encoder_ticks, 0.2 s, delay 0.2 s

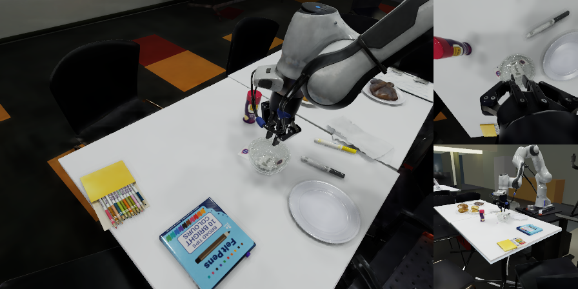R joints -14 25 19 -127 -16 151 -67, 549 63 112, 1 -1 -100, -99 11 -1, 29. Camera 250 526 597, 53 -46 -71, -59 -80 7
1891,2328,2270,605,1866,3766,1287,29

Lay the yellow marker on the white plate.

1838,2244,2272,568,1935,3721,1303,40
